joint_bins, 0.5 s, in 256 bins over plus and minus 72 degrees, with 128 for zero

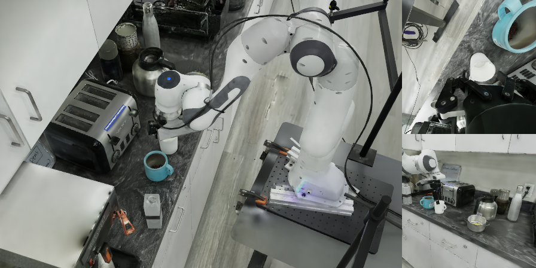R joints -8 6 23 -135 -20 145 75, 520 125 84, 13 -12 -98, 71 71 1, 88. Camera -20 952 1315, 27 -56 -78, -90 -44 0

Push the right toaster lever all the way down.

121 123 122 135 139 132 66 140
